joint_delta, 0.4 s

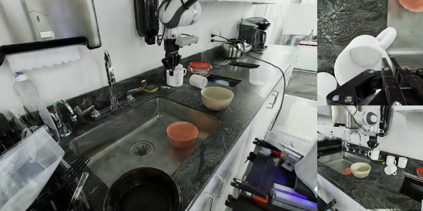R joints -9 23 0 -99 0 121 -9, 645 -101 288, -2 0 -100, 3 100 0, 7. Camera 152 579 570, 57 -66 -49, -76 -64 -3

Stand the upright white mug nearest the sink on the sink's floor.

R494494508497499502498493
